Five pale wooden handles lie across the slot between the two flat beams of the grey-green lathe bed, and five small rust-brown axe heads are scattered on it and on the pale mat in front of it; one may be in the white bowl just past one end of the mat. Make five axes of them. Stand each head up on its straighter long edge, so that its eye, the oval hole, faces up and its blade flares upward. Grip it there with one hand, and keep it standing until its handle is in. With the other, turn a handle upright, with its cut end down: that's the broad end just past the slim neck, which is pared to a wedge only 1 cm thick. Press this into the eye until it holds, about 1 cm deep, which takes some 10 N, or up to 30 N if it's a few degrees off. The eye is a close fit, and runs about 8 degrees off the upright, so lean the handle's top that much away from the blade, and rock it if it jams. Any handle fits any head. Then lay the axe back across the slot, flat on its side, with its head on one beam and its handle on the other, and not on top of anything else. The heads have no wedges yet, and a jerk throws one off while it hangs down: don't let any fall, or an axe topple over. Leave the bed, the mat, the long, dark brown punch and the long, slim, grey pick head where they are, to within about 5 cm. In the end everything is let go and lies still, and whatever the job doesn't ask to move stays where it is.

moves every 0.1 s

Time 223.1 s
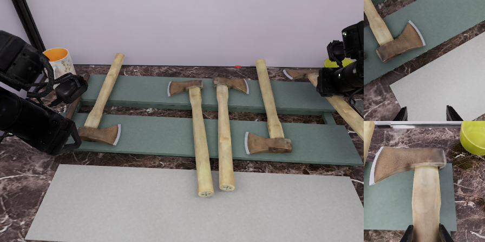C545 R602621398502574568600501496028 L448603339525587541584501446042

R499507513525502499490
R499502513525502498490
R498499513524501498490
R497511505517500497490
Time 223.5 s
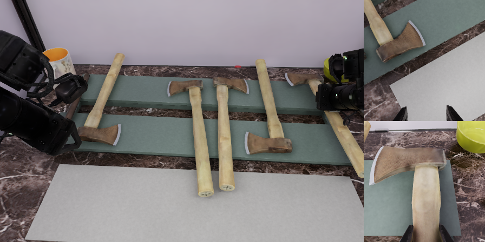C545 R603626397503563578600501494028 L448603339525587541584501446042

R497527497510500496490
R498540488500499494490
R499551482490499493490
R501552479486499493490
